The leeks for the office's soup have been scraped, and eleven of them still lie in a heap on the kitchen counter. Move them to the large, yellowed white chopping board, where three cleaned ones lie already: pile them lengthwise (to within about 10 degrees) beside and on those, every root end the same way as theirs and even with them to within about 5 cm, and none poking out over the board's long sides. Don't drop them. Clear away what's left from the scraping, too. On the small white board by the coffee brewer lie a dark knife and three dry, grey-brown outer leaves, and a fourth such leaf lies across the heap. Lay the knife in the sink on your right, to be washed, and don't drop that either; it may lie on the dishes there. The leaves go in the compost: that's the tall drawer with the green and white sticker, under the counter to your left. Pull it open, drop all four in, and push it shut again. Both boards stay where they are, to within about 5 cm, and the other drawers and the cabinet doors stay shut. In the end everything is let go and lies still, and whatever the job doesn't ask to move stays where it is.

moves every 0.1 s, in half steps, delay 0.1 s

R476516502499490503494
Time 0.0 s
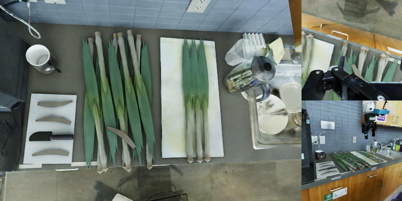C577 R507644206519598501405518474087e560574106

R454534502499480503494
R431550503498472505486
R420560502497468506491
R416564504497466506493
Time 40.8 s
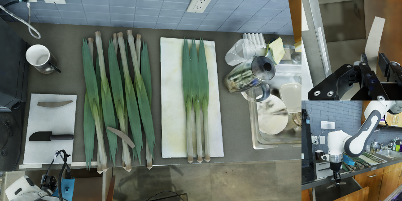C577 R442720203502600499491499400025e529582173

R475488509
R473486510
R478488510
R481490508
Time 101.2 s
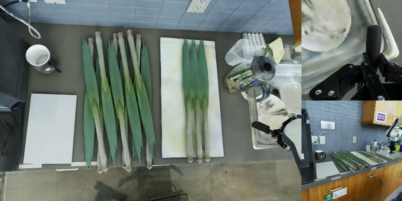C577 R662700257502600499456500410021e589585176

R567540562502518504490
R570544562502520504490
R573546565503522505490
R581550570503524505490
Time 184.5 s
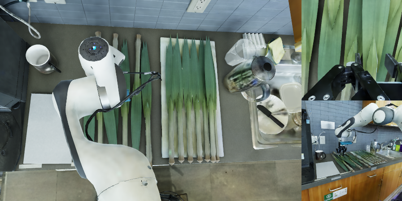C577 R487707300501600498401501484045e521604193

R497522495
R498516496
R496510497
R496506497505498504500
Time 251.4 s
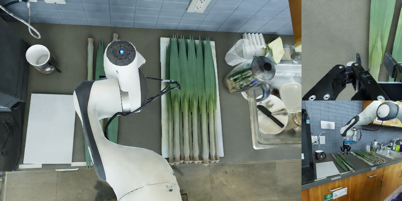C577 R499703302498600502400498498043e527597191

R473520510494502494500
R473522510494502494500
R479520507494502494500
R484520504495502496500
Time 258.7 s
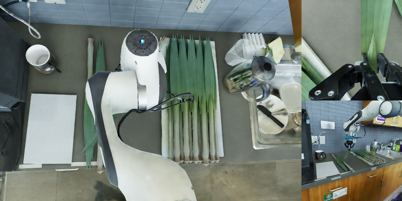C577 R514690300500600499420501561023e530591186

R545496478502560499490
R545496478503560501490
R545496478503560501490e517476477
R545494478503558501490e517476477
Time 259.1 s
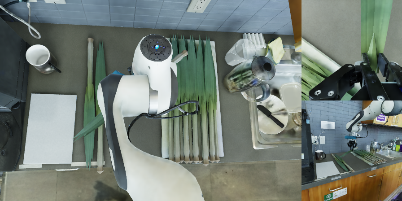C577 R522690297501600499442501581023e532588184

R547492477503558501490
R550492480502558499490
R553492481502558499490
R551492482502558499490
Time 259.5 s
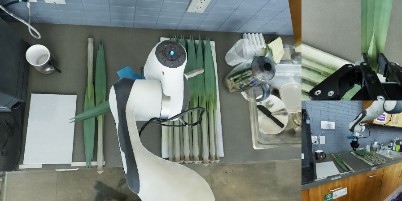C577 R529690294500600499467501594023e534586181

R549494481502558499490
R545494483502558499490
R543494484503558501490
R543494484503560501490
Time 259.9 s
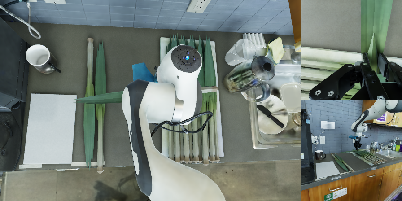C577 R538690292500600498495502600023e536584180

R544494485503560501490
R543492486504560500490
R542492489504558500490
R542492489504558500490
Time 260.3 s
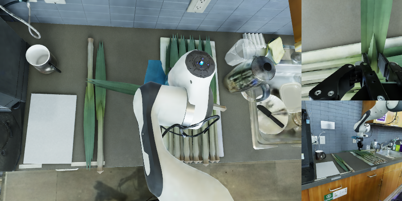C577 R546691289501600498525501597023e537583178

R542492489503558501490
R543492491503560501490
R543492495504560500490
R543492495504558500490
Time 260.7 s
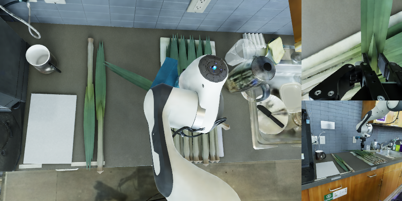C577 R554691287501600498552501586023e538582178

R542492498505558502490e510492493
R543492500505558502490e511494494
R544490501505560502490
R545490503505560502490
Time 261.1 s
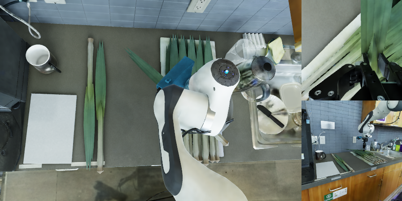C577 R561692286501600498574501567023e539581177

R547490507505560502490
R548490508504558500490
R550492512504558500490
R551494514504558498490
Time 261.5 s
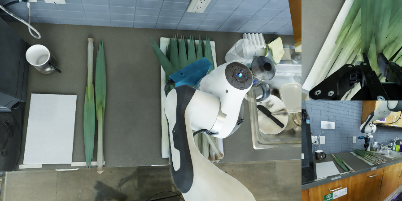C577 R568691285500600498590501543023e540581178

R552498517504560498490
R551500518503556496490
R540498519501542497490
R534500521503530496490
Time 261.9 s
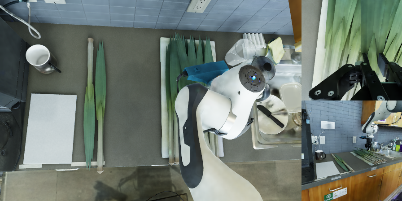C577 R575692284499600499598501518023e541582179

R527500522503522496490
R526498523503518496490
R524498523503516496490
R525498525503516496490e472524524
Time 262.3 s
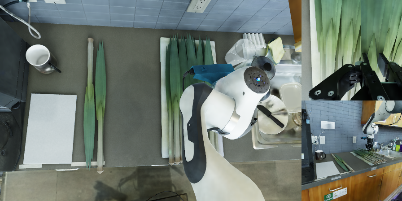C577 R578694284498600498600502509023e540583180

R525496525503514496490e470526525
R525496525502514495490
R518492525502508495490
R509488525502504495490
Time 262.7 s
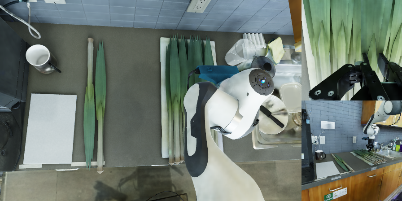C577 R581696284498600499600502503023e539584182

R503484526502502495490
R500482525
R502482524
R502482524
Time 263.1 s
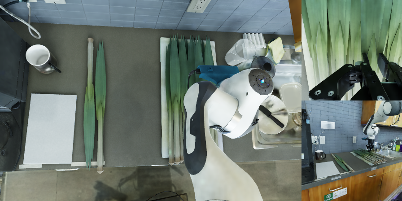C577 R581695285499600499600501502023e538585183

R501486520
R499492512
R500498504
hold
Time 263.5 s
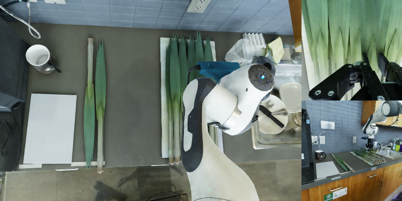C577 R581694287500600500600500502023e537586183

hold
hold
hold
hold
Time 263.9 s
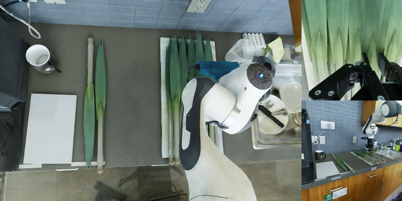C577 R582694287501600500600499502023e536587184

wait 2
R495516498
R493532499
R495542498
R496550497
R502542499
R506530503e492512511
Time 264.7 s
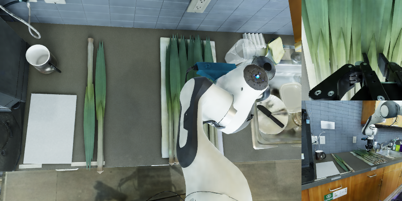C577 R580698286500600498600500500023e535588185

R507520505504498500514e495508507
R508512507504496500509
R510510506505496497509
R512508505505496497500
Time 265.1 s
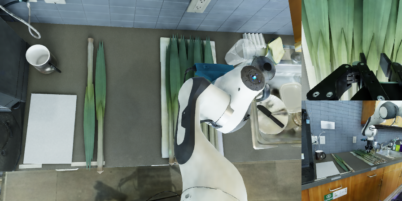C577 R580699287499600499600501500031e534589186

R510510502
R507510496
R504508495
R501504497
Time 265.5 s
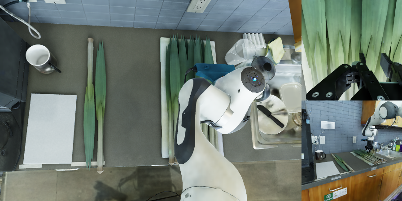C577 R581700287500600500600500501031e534589186

hold
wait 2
R497478499
R497456499
R497434499
